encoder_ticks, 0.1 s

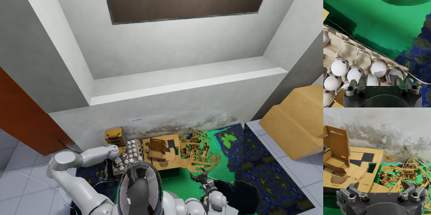R joints -110 77 74 137 15 -35 -42, 307 -338 394, 80 20 -57, 27 -96 3, 97. L joints 127 39 -59 -101 -2 -4 46, 400 316 265, 0 1 -100, -67 74 1, 51. Camera -56 -60 1543, 68 -1 -74, -3 -100 0
800,2928,2888,3607,2221,1651,1571,97,3496,2491,1382,895,2028,2002,2574,51

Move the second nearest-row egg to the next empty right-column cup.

800,2928,2888,3607,2221,1651,1571,97,3492,2485,1386,889,2030,2000,2571,51
